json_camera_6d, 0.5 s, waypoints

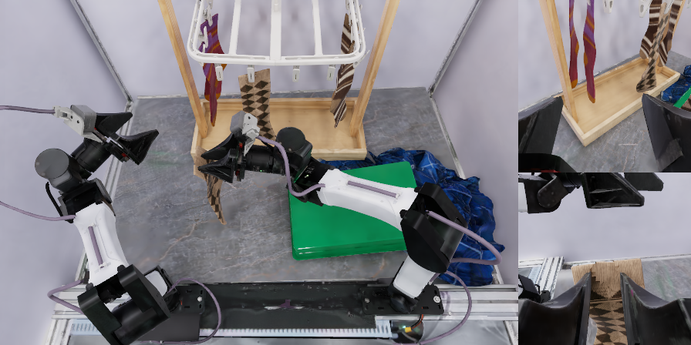R -119 -25 750, -99 -12 -3, 9 -85 53, 28. L -271 -110 765, 61 -75 26, 78 50 -38, 84. Camera 960, -5 -51 -86
{"right": {"position": [-0.119, -0.025, 0.750], "rotation": [0.093, -0.520, -0.849, 0.087, -0.845, 0.527], "gripper": 0.028}, "left": {"position": [-0.271, -0.110, 0.765], "rotation": [-0.156, -0.430, -0.890, 0.778, 0.502, -0.378], "gripper": 0.084}}

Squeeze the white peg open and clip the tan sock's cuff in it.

{"right": {"position": [-0.091, -0.092, 0.736], "rotation": [0.234, -0.316, -0.920, 0.524, -0.756, 0.392], "gripper": 0.000}, "left": {"position": [-0.270, -0.109, 0.766], "rotation": [-0.157, -0.425, -0.892, 0.782, 0.497, -0.375], "gripper": 0.084}}
